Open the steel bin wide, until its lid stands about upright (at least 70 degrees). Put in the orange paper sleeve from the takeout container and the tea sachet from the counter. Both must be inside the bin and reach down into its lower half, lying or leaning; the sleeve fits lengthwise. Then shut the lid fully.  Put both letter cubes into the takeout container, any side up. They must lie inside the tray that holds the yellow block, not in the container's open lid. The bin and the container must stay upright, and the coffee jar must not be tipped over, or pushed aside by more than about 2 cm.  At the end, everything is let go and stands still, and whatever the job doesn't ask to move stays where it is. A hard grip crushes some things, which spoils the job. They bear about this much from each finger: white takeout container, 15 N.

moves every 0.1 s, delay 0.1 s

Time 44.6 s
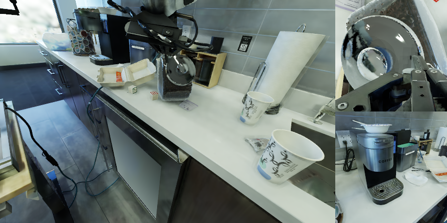C534 R504529376518581556406497535000e379438328

R523523473497495499500
R525526477498494500500
R527530480498493500500
R531533481498492499500
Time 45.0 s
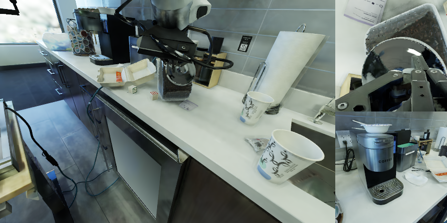C534 R510536369516581556404498529000e387444324

R526528485498493499500
R527532492499492500500
R528534498500491500500
R531536502500490499500
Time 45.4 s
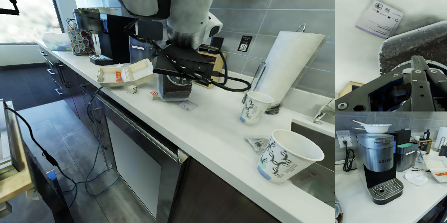C534 R517544365512581558402499522000e396453321

R527531502500492499500
R525529503500493499500
R521524503500494500500
R519520503499495500500
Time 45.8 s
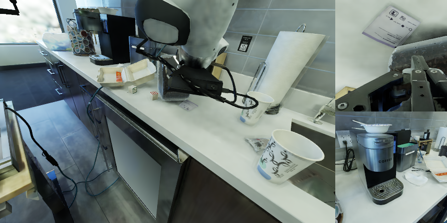C534 R524554368508579561401499513000e405465320

R517516503499495499500
R515514501499496499500
R512511500498497499500
R511510498498498500500
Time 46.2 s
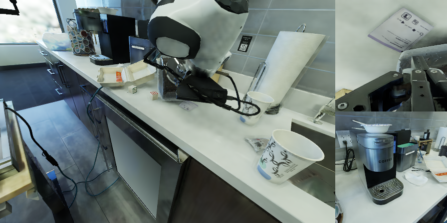C534 R528559370505578563400499508000e409473321

R509509497498498500500
R509508497
R509509497498498500500
R507507496497498500500
